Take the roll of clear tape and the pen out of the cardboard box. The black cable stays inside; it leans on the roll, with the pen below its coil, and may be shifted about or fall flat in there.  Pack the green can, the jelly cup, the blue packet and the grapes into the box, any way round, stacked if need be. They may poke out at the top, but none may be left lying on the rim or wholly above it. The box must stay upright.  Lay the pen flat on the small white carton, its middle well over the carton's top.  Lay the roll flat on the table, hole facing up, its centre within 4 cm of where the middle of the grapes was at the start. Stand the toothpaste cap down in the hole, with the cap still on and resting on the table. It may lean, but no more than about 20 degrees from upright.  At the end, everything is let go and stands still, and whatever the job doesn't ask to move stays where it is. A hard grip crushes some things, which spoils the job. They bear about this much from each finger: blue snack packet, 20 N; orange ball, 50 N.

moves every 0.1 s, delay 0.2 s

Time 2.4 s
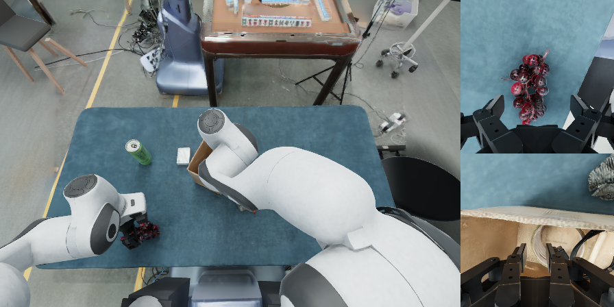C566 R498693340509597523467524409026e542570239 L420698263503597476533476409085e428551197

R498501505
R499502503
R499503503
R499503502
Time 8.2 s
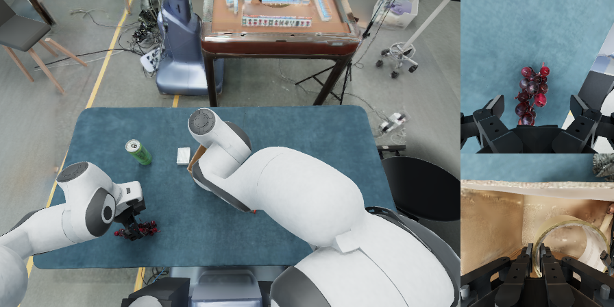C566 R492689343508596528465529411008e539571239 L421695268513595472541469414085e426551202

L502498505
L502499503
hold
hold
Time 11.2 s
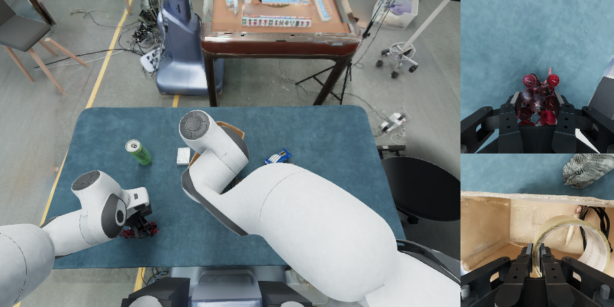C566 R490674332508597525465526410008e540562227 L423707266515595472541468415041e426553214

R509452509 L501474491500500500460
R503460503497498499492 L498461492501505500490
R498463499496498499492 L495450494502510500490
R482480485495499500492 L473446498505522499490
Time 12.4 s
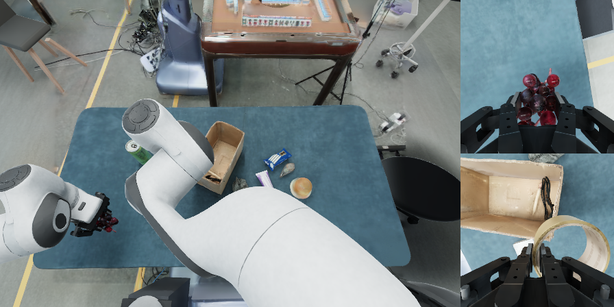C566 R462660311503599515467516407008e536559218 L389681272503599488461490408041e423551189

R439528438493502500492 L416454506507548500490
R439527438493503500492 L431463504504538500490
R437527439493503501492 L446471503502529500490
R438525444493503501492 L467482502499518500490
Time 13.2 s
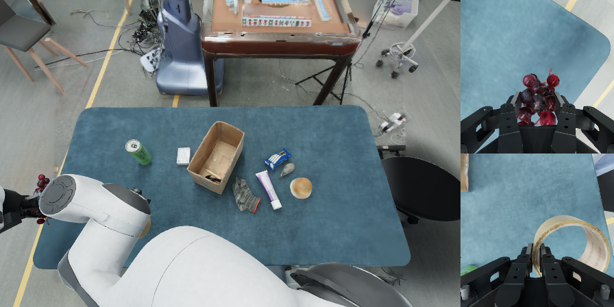C566 R424675272500600504467503406008e523565221 L358665278500600503413501451041e418552186

R494538500497503500492 L493493495497499498490
R499528505 L493493496497499499490
R500516507 L495495497
R499507507 L499498498
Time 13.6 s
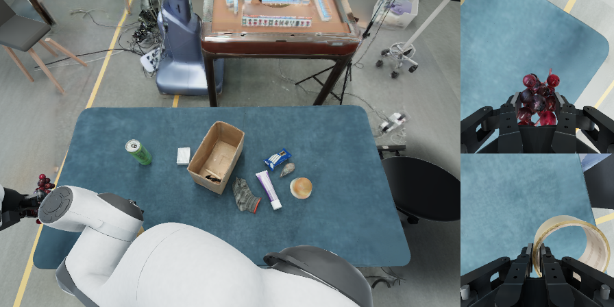C566 R421685268500600498466498406008e519569225 L357664277501600501413501451041e418552187

R498501506
R498500506 L501502499
R499500506
R499501505
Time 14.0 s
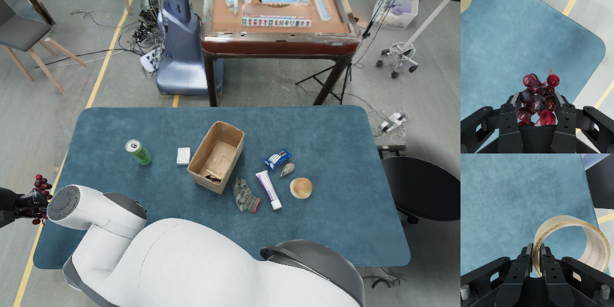C566 R421686269500600498466498406008e518570226 L357664277501600500413501451041e418552187

R499501504
R500502503
R499502502
R499502501
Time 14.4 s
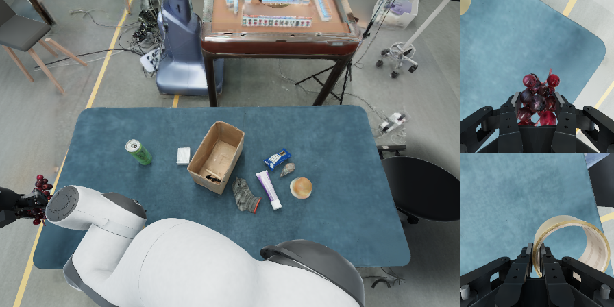C566 R421686269500600500465500406008e518570226 L357664277501600499413501451041e418552188

hold
hold
hold
hold
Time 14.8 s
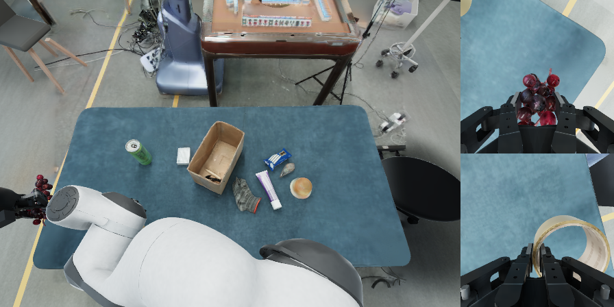C566 R421687270500600500465500406008e518570226 L357664277501600499413501451041e418552188

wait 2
R497512502
R494525504
R495539503
R496550502
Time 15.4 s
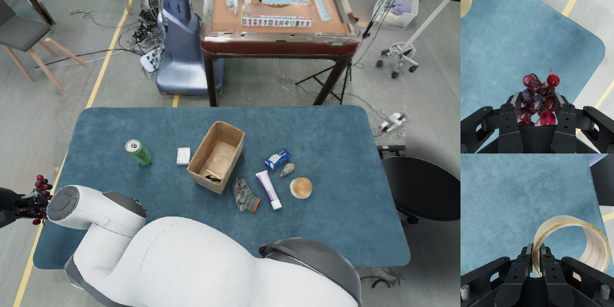C566 R420690270500600500465500406008e516572228 L356664277501600499413500451041e418552188

R498547499
R499540498
R500529497
R501522497
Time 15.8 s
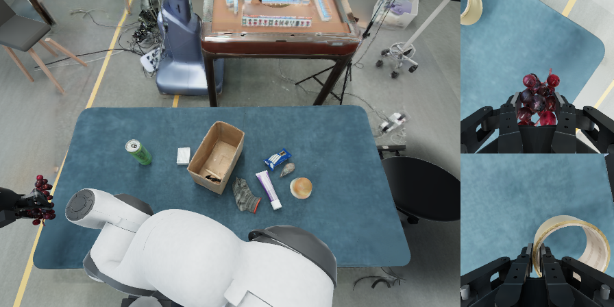C566 R420703270500600499465499406008e514577232 L356664277501600499413500451041e418552188

R501512498
R501505499
R501501499502500500518
R501500500502500500518
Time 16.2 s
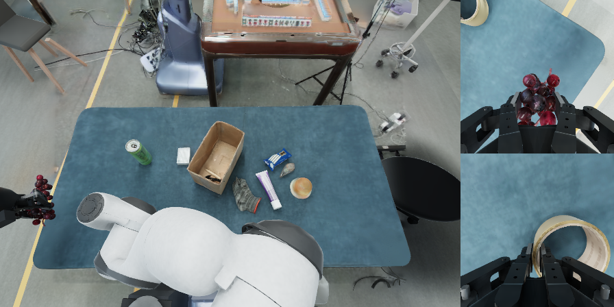C566 R420708270500600499465498406008e511580233 L356664277501600499413500451041e418552187

R501501499501500499517
R502500498501500499508
R507487496
R512473494
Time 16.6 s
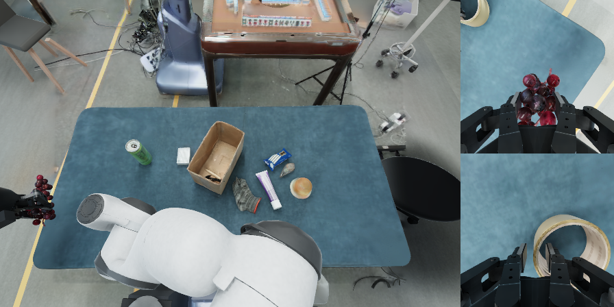C566 R420708270500600500465499406026e512579233 L357664276501600499413500451041e418552187

R513446494499501500505
R515423493497503500505
R519413500495504500500
R524411508494504500500
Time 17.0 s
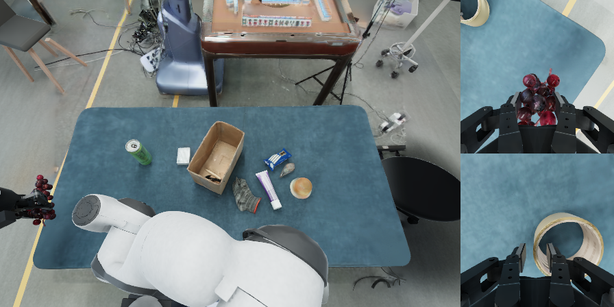C566 R420696270498600500462500407031e515574229 L357664277501600500413500451041e418552187

R540432526493503500500
R552453540492503500500
R562472550491503501500
R567483554490503501500
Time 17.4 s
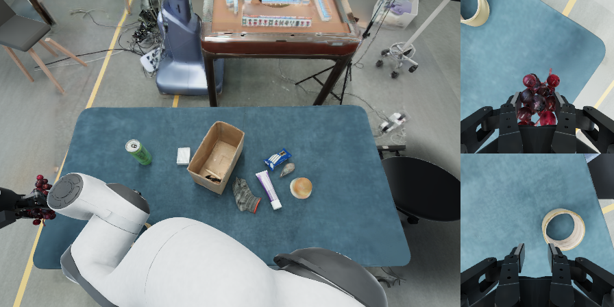C566 R427676278497600499456498410031e523566224 L357664277501600500413500451041e418552187

R569486554490503502500
R568485552490502502500
R565481551491502502500
R562479551491502503500
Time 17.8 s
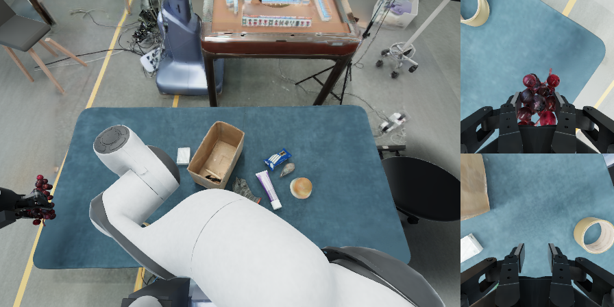C566 R450672300495600493449492414031e532564226 L357664277501600500413500451041e418552187

R559478551491502503500
R558478552491502504500
R553481552491501504500
R548484553491501505500
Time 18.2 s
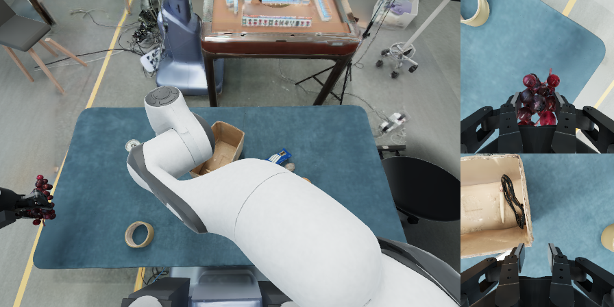C566 R469667316494599490444489418031e537565230 L357664277501600500413500451041e418552187

R535496546491501505500
R524507540490500506500
R507528522490500506500
R495545507491500506500
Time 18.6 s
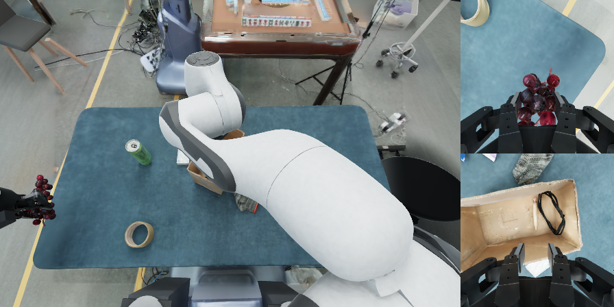C566 R485663332493599487440485421031e540568236 L357664277501600500413500451041e418552187

R490546493492499505500
R490541486494498505500
R491524488497498505500
R493510491498498505500
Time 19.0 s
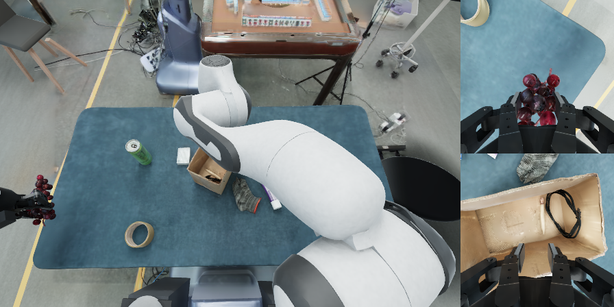C566 R486677333491598480439479424031e541573242 L357664277501600500413500451041e418552187

R495500494499498505500
R495496495499498504500
R496496495499498504500
R496496495498498504500
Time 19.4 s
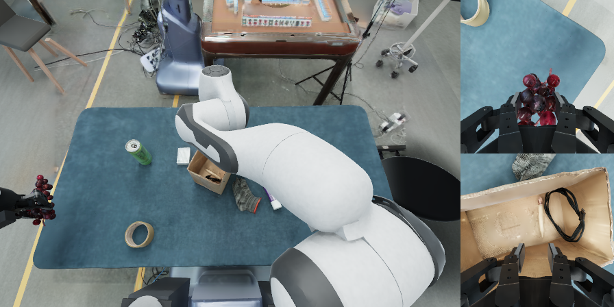C566 R486679332490598480439479424031e540575243 L357664277501600500413500451041e418552187

R497496495499498504500
R499497496499498502500
R501498497
R502499497
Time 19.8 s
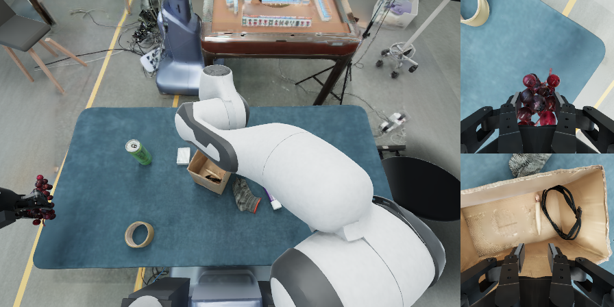C566 R484679332488597479440476423031e540574243 L357664277501600500413500451041e418552187

R502500497
R501500498
hold
hold
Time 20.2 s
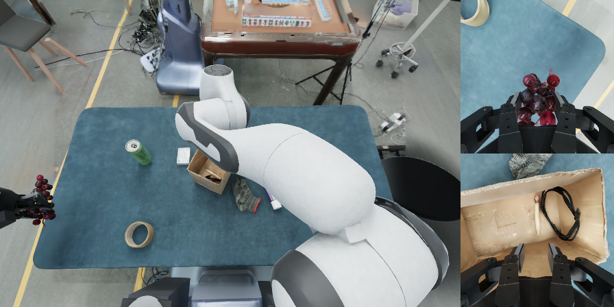C566 R485679331488597479441476423031e541574243 L357664277501600500413500451041e418552187

hold
hold
hold
hold
hold
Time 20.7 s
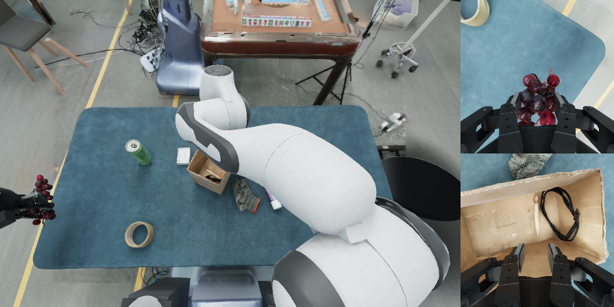C566 R484679331487597479441476423031e541574243 L357664277501600500413500451041e418552187

R499511500502501499515
R497522499504501497515
R496536497505502497511
R494546497505502497500
R494554497504502497500
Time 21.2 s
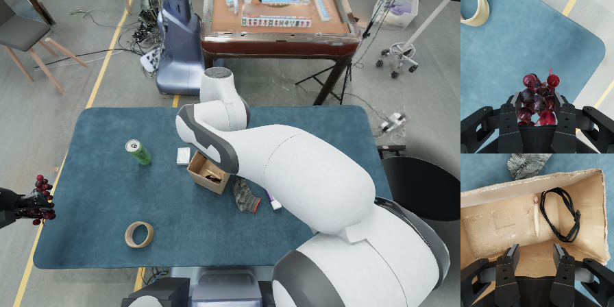C566 R484683329487597480441476423046e540575243 L357664277501600500413500451041e418552187

R495558498504502497500
R496556500503502497500
R497553500503502497500
R498545502503502497500
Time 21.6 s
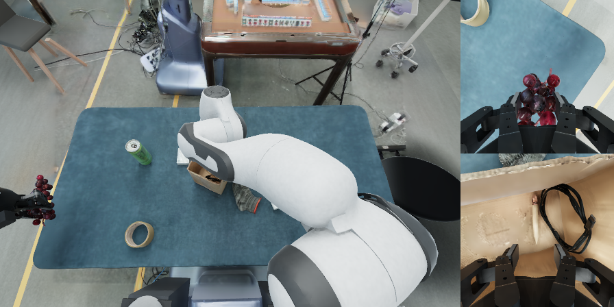C566 R483696326487597480441477423046e539577245 L357664277501600500413500451041e418552187

R498539503504501497500
R499533503504501497500
R499530502504501497500
R500522504504502497500
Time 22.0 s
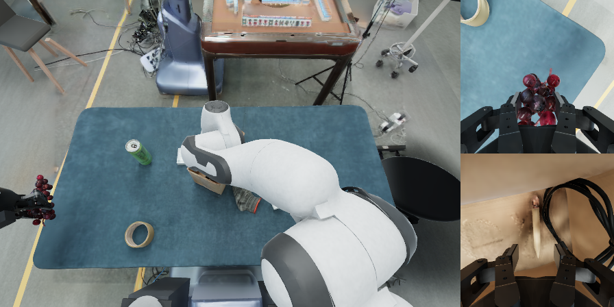C566 R482708323487597480441477423046e538581249 L357664277501600500413500451041e418552187

R500516506504502497500
R500511507504502497500
R500508508504501497500
R499508508504501497500
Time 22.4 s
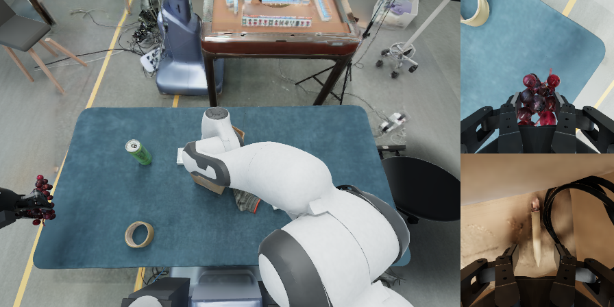C566 R482711323488597481441477423046e537582249 L357664277501600500413500451041e418552187

R499507506503501498500
R498506504
R499504503
R499504503
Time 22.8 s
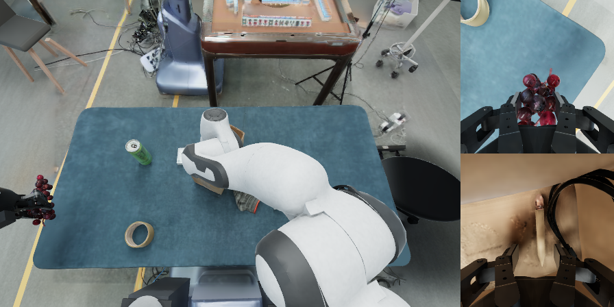C566 R482711324490598483440480423046e537582249 L357664277501600500413500451041e418552187

R499504503
R499504503
R499504502
R499503502
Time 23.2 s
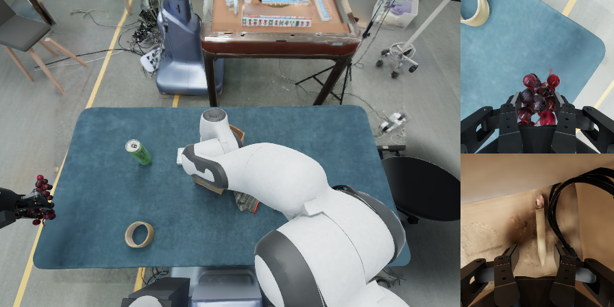C566 R482712324490598484439481423046e536582249 L357664277501600500413500451041e418552187

R499501501
hold
R498498501
R499497500
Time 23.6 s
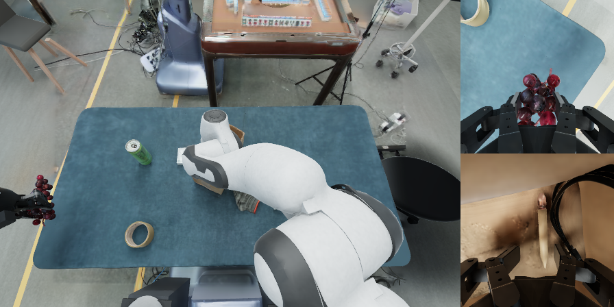C566 R482713325490598484439481423046e536583250 L357664277501600500413500451041e418552187

R499497500
R500498499
R501499498
R501499498
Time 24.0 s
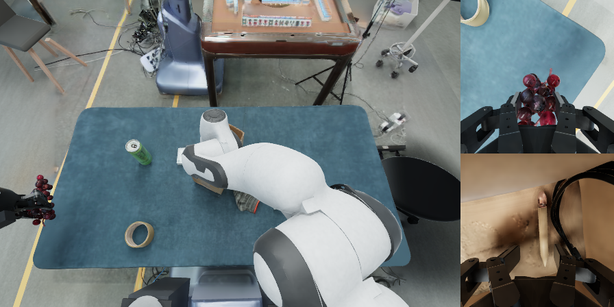C566 R482713325489598484439481423046e536583250 L357664277501600500413500451041e418552187

R501499498
R501499498499500500460
R501500498499500500460
R501500498499500500460
R501501497499500500468
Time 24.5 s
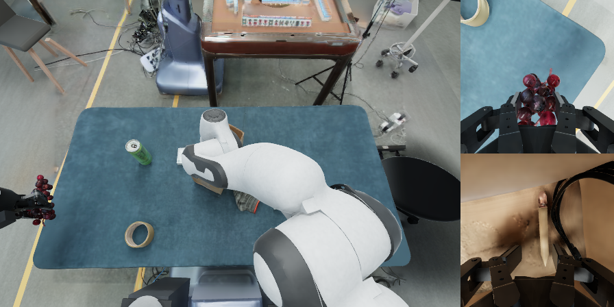C566 R482712325489598485439481423032e536583250 L357664277501600500413500451041e418552187

R501501496498500500478
R501501496498500500487
R501502495499500500488
R501502495499500500488
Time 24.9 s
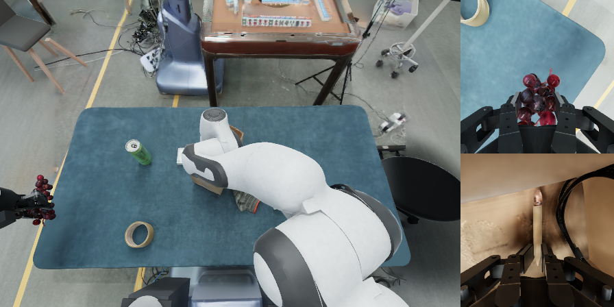C566 R482712326489598484439481423012e536583250 L357664277501600500413500451041e418552187

R504490494499500500488
R507478493
R510461496
R511444501500501500491
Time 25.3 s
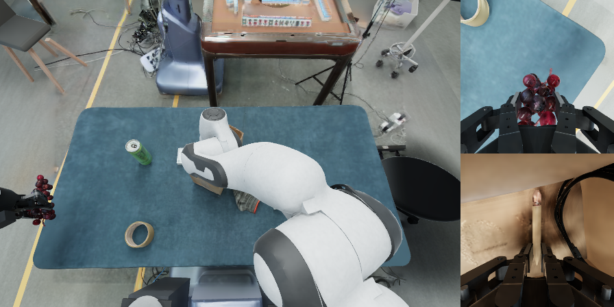C566 R482710325490598483440481423010e537581249 L357664277501600500413500451041e418552187

R511431505501501501491
R509424507501501501491
R507423508
R506425509
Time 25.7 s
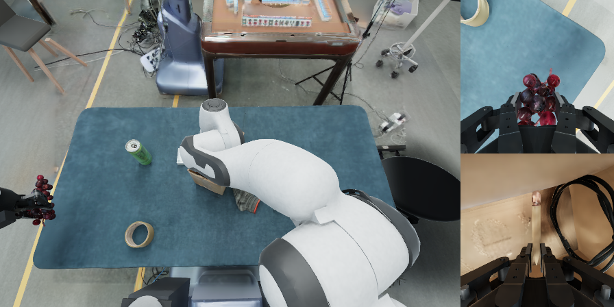C566 R485695327491598483439482423010e538576244 L357664277501600500413500451041e418552187

R504431509
R503437510
R500446509
R498454509
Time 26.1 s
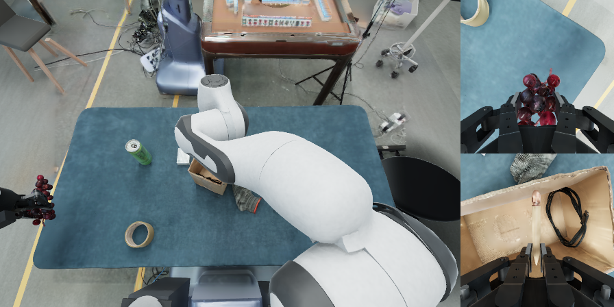C566 R486678330492598484438482423010e540571240 L357664277501600500413500451041e418552187

R487467510
R476477512501499502491
R452487517502499501491
R432494523503500500491
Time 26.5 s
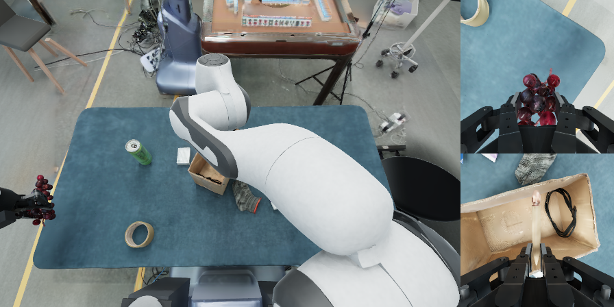C566 R485667332492598484439482423010e538571239 L357664277501600500413500451041e418552187

R416500530503500498491
R409504536504500497491
R415519540505501497491
R424533543505501497491
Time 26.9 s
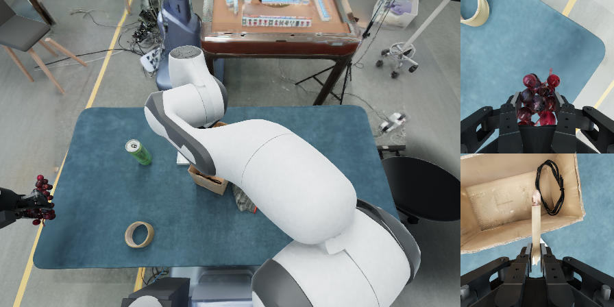C566 R464666337493599486440485422010e530580245 L357664277501600500413500451041e418552187

R449556538505502497491
R468571534506502497491
R486571526507502498491
R496566519507502499491
